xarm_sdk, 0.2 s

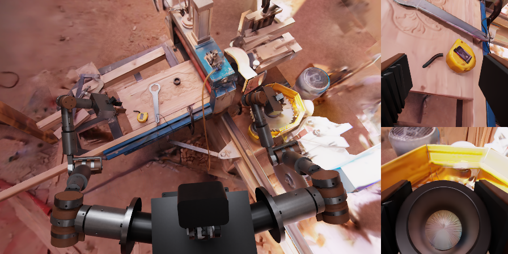R 518 -490 108, 19 -80 -57, -97 -23 0, 43. L 546 359 122, 14 -72 -68, -84 -45 31, 51. Camera -2 21 1291, 33 -1 -94, -8 -100 -1
right.set_servo_cartesian([518.4, -490.3, 107.9, 179.5, -55.3, -76.2])
right.set_gripper_position(511)
left.set_servo_cartesian([545.9, 359.3, 122.0, 155.5, -41.8, -44.8])
left.set_gripper_position(605)

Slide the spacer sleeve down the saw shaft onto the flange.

right.set_servo_cartesian([518.2, -490.3, 89.8, 179.6, -55.1, -76.2])
right.set_gripper_position(386)
left.set_servo_cartesian([545.8, 359.2, 122.0, 155.5, -41.8, -44.9])
left.set_gripper_position(601)
